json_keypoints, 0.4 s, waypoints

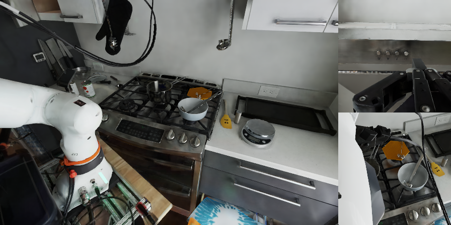R 424 195 782, 94 35 -1, -35 94 -2, 0. Camera -77 -520 656, 58 56 -59, 68 -73 -2
{"arm": {"points": [312.0, 153.1, 783.4, 427.9, 185.8, 782.4, 420.7, 204.8, 782.0]}}

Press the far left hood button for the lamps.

{"arm": {"points": [313.8, 156.6, 790.2, 429.4, 190.4, 789.5, 422.2, 209.0, 789.5]}}
